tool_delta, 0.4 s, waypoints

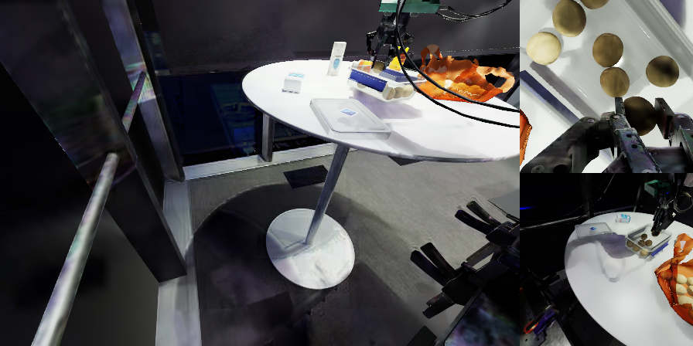R 412 149 775, 2 100 0, -93 2 37, 34. Camera 226, 3 64 77, 100 -4 0

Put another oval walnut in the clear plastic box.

R505502517498501503466
